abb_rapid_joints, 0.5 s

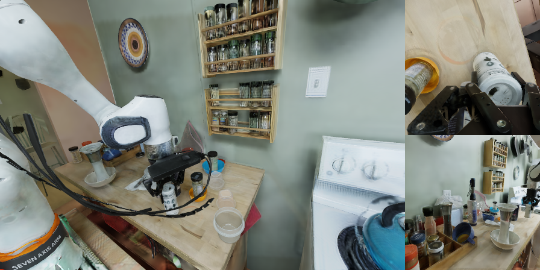R joints -9 -16 -25 -164 -10 149 -91, 303 -179 98, 1 2 -100, -92 40 0, 48. Camera 8 -547 482, 77 53 -35, 54 -84 -9
MoveAbsJ [-8.6,-16.4,-24.9,-164.3,-10.1,149.0,-90.8], vmax, fine, tool0;
g_MoveTo 48.4;

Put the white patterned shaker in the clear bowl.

MoveAbsJ [-11.7,-15.8,-28.4,-152.4,-10.0,138.4,-91.0], vmax, fine, tool0;
g_MoveTo 7.7;
